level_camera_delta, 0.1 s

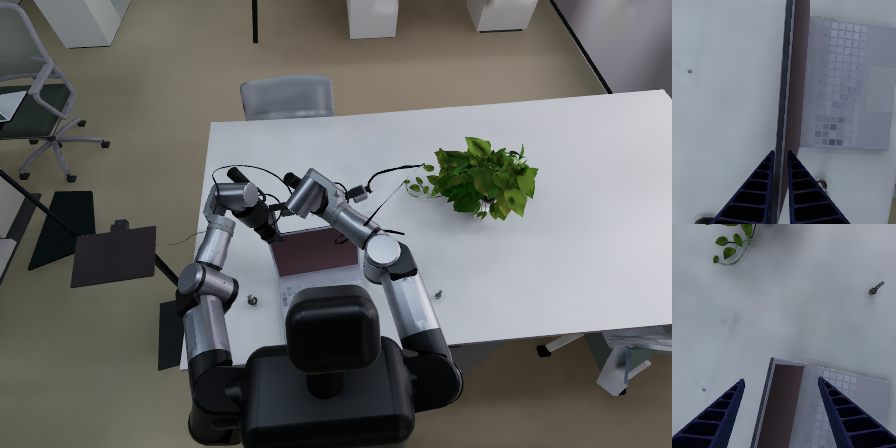R 27 1030 656, 47 84 28, 40 8 -91, 72. L -212 1095 634, 38 92 6, 26 -4 -96, 15. Camera 1334, -2 85 53, 100 3 0

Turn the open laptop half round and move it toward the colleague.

R502517502500501499490 L508488491496503498485
